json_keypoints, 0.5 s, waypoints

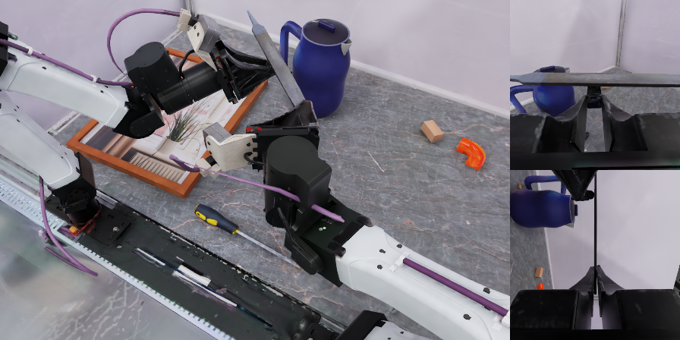R 221 -66 301, 86 51 0, -1 1 100, 4. L 316 48 276, 74 -61 28, -64 -77 0, 19. Camera -205 -227 716, 54 31 -78, 50 -87 0
{"right": {"points": [118.3, -127.6, 300.2, 221.4, -66.1, 288.8, 221.2, -65.9, 312.5]}, "left": {"points": [227.4, 122.0, 242.9, 303.8, 33.6, 276.5, 328.5, 63.4, 276.5]}}

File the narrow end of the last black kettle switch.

{"right": {"points": [118.0, -127.8, 300.4, 221.3, -66.5, 291.2, 221.1, -66.4, 311.2]}, "left": {"points": [230.6, 124.6, 245.4, 315.6, 46.6, 279.8, 327.8, 62.4, 279.7]}}
